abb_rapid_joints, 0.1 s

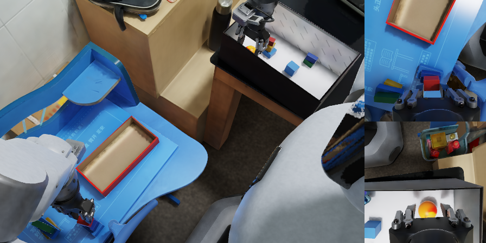R joints -95 -17 34 107 23 -23 -56, 328 -440 38, 0 1 -100, 99 -13 0, 53. L joints -63 -81 138 -101 -98 32 22, 398 224 34, -12 16 -98, -93 -35 6, 32. Camera 126 184 912, 24 -33 -91, -81 -58 0
T_ROB_R: MoveAbsJ [-95.5,-17.5,33.9,106.7,22.6,-22.5,-55.7], vmax, fine, tool0;
T_ROB_R: g_MoveTo 53.0;
T_ROB_L: MoveAbsJ [-62.9,-80.9,138.3,-100.9,-98.4,31.8,22.3], vmax, fine, tool0;
T_ROB_L: g_MoveTo 32.1;

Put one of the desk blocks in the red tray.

T_ROB_R: MoveAbsJ [-90.3,-18.0,30.7,107.8,23.1,-22.7,-57.2], vmax, fine, tool0;
T_ROB_R: g_MoveTo 53.4;
T_ROB_L: MoveAbsJ [-65.6,-80.8,138.4,-101.8,-97.8,32.3,24.3], vmax, fine, tool0;
T_ROB_L: g_MoveTo 24.9;
